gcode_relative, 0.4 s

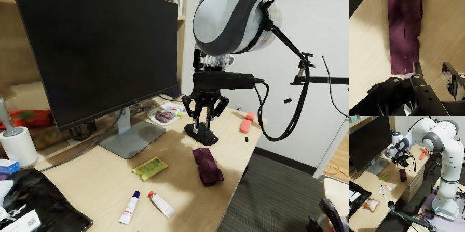R 499 -133 163, -1 -1 -100, 75 67 -1, 30. Camera 321 296 421, 49 -74 -46, -82 -57 5

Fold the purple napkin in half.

G91 G1 X0.3 Y0.0 Z0.7 A0.0 B0.0 C0.0 S29.6
